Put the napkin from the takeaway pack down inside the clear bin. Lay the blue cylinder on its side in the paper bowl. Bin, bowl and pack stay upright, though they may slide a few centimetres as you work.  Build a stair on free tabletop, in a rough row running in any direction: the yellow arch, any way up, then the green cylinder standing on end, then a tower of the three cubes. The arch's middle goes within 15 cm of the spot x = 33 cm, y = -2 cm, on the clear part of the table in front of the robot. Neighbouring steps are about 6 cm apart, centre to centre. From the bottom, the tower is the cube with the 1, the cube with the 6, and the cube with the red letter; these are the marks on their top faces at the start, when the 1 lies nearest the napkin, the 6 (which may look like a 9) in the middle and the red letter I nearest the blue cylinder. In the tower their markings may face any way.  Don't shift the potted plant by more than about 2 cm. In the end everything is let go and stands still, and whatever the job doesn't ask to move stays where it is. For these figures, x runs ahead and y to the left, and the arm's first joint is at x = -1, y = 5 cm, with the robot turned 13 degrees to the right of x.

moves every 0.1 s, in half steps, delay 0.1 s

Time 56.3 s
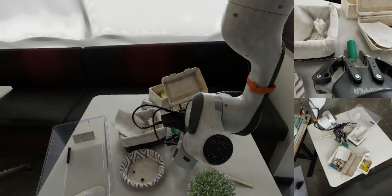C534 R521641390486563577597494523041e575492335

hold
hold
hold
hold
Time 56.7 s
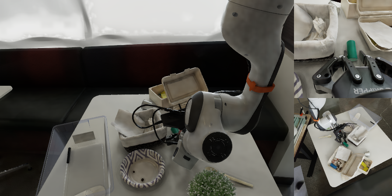C534 R521641390486563576597493524041e575492336

hold
hold
hold
hold
hold
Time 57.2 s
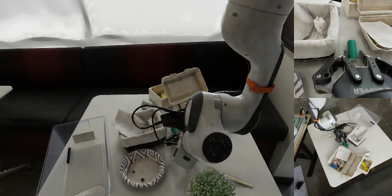C534 R521642390486563576597493524041e575492336

hold
hold
R502498500500500500460
R502498502500500500460
R502498500500500500462
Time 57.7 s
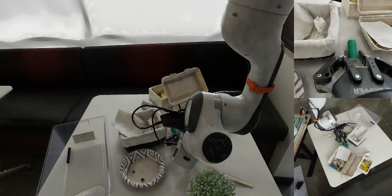C534 R521641390486563576597493524028e575492336

R502498500500500500472
R500498500500500500472
R500498500500500500472
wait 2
R500482500
R500468500
R502430500485500496490
R504394497469500493490
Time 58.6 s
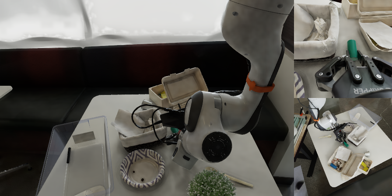C534 R521641390486564576597493524028e576491335

R513376494456502488490
R523366494452502489490
R546392485450500489490
R567426474450500489490
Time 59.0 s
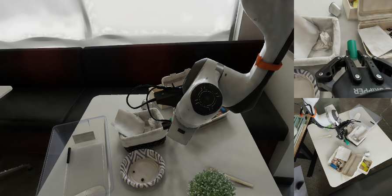C534 R520626391490579560597493525028e586481334

R584460465450498487490
R591480460447498486490
R592488456448498488490
R590488454446498488490
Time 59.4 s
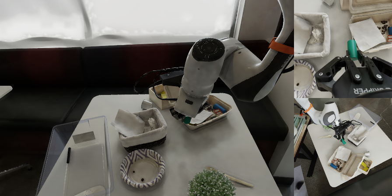C534 R531620388497594534596493526028e598474332

R588486454446498490490
R591484458448498488490
R591484458450498487490
R589486458449498485490
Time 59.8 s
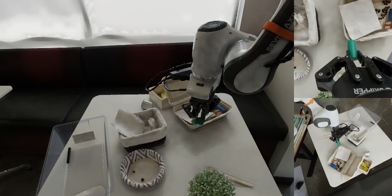C534 R543619384502600507596496528028e607471333

R587486457449498485490
R581486460447498486490
R574484465446498488490
R568484470446500490490
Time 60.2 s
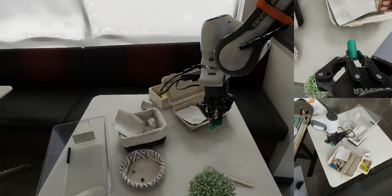C534 R557618378511598482595495530028e612470335

R564488470444500490490
R560494471442502491490e539540573
R558514469442502491490e543560597
R553530474444502492490
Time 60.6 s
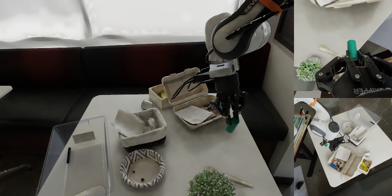C534 R569616374518589457595496531028e616473340

R536534484457502494490
R517546493471500496490
R504550497484498498490e531566572
R502548500490496498490e530560562
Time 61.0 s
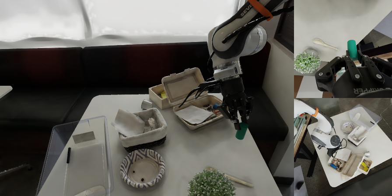C534 R574621372517581443596500530028e621480350

R502542500493498495490
R502536502495502495490
R500532502495502495490e526544541
R500526500497502494490e528542536
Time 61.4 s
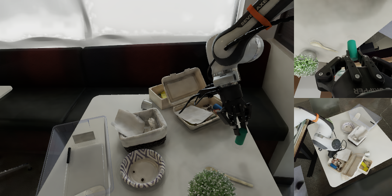C534 R575627371518579441595502532028e625486357

R500526500497502494490
R502524500497504494490
R502526500497502494490
R500520500497502494490e522536527
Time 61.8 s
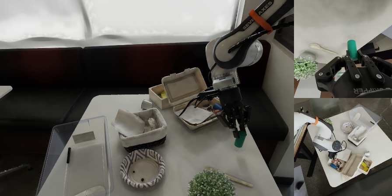C534 R575629371518579441595502531028e628490360

R500514500499502494490e522532523
R500508500499502494490
R504506499497502494490
R504504499497502492490
